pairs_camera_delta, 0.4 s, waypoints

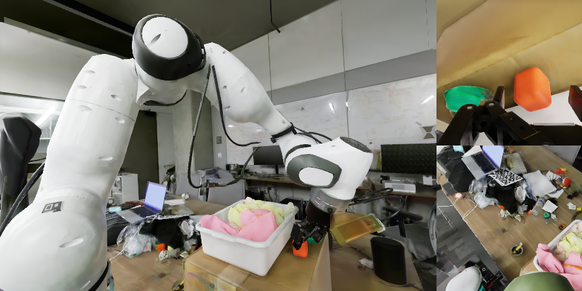R 272 301 554, -10 90 43, -93 7 -36, 72. Camera 616, -6 -100 1

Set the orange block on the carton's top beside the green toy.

position x=+9 y=-85 z=-41 rotation rx=-0.5 ry=+0.6 rz=+0.9 grip=+15
